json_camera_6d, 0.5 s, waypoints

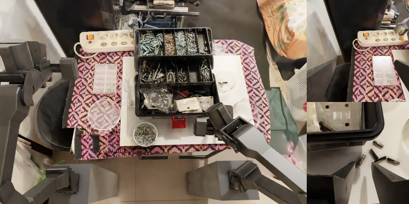R 236 86 836, 2 -9 100, 100 6 -1, 24. L -308 -126 679, -1 -49 87, 100 0 1, 86. Camera 848, 1 -36 -93
{"right": {"position": [0.236, 0.086, 0.836], "rotation": [0.055, -0.994, -0.095, 0.998, 0.057, -0.010], "gripper": 0.024}, "left": {"position": [-0.308, -0.126, 0.679], "rotation": [0.009, -0.872, -0.490, 1.000, 0.003, 0.014], "gripper": 0.086}}

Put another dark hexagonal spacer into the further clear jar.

{"right": {"position": [0.235, 0.083, 0.863], "rotation": [0.087, -0.992, -0.087, 0.996, 0.089, -0.026], "gripper": 0.023}, "left": {"position": [-0.308, -0.126, 0.679], "rotation": [0.010, -0.871, -0.490, 1.000, 0.003, 0.015], "gripper": 0.086}}
